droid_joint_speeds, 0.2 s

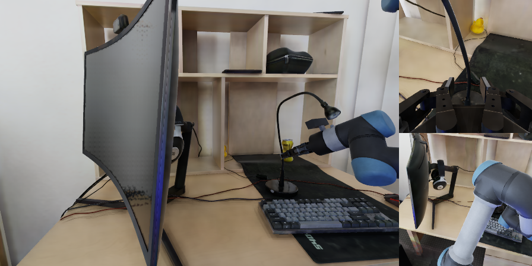R joints -213 -59 121 -195 -44 -37, 666 -56 162, 79 36 -51, 40 -91 -1, 40. Camera 22 393 375, 97 -16 -18, -16 -99 -1

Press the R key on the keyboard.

[-0.03, -0.19, 0.53, -0.17, -0.10, 0.60, 0.53]
